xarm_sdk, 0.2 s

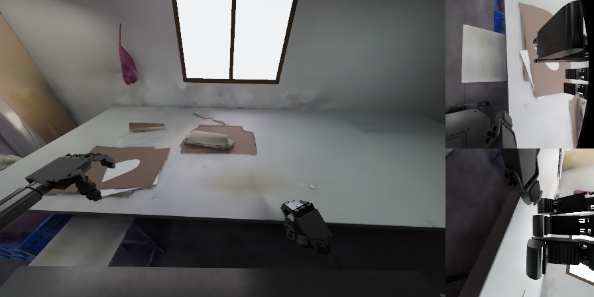R 388 -291 25, 55 39 -74, -82 13 -55, 0, tips -61 -83 121, -60 -94 118, -31 -89 86, -6 -90 64. L 403 474 218, 2 -17 -99, 91 41 -5, 123, tips -61 49 146, -93 188 127, -70 213 122, -11 105 33. Base. Camera 52 -1 664, 79 0 -61, 1 -100 1
right.set_servo_cartesian([387.5, -290.7, 24.8, -143.3, 22.9, -82.7])
right.set_gripper_position(0)
right.move_thumb(-60.7, -82.9, 120.6)
right.move_index(-59.6, -93.8, 117.9)
right.move_middle(-31.4, -89.0, 85.7)
right.move_ring(-5.6, -90.0, 64.0)
left.set_servo_cartesian([403.0, 474.2, 218.0, -176.9, 9.2, 114.5])
left.set_gripper_position(812)
left.move_thumb(-60.6, 49.1, 146.0)
left.move_index(-92.5, 188.4, 127.0)
left.move_middle(-69.7, 212.8, 122.4)
left.move_ring(-11.1, 105.1, 32.6)
base.move(0.0, 0.0, 0.0)

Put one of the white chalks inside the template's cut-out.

right.set_servo_cartesian([387.8, -290.6, 34.8, -143.2, 23.1, -82.7])
right.move_thumb(-60.7, -82.8, 120.7)
right.move_index(-59.8, -94.4, 118.5)
right.move_middle(-31.4, -89.0, 85.6)
right.move_ring(-5.5, -90.0, 64.2)
left.set_servo_cartesian([403.0, 474.3, 218.1, -176.9, 9.3, 114.6])
left.set_gripper_position(814)
left.move_thumb(-60.4, 49.8, 145.8)
left.move_index(-92.9, 189.0, 126.9)
left.move_middle(-69.3, 212.1, 122.7)
left.move_ring(-10.9, 105.0, 33.2)
